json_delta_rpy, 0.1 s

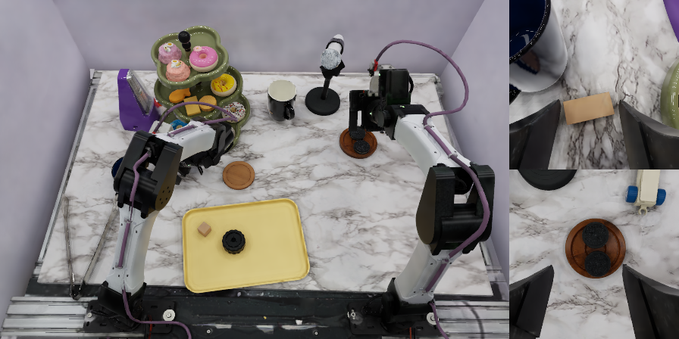R 477 -276 131, 71 4 -71, 5 -100 0, 75. L 399 269 23, 22 86 -47, 97 -25 1, 64. Camera -165 16 955, 51 0 -86, 1 -100 0

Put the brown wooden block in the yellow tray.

{"left": {"position": {"x": -0.3, "y": 0.0, "z": 0.0}, "grip": 0.75}}
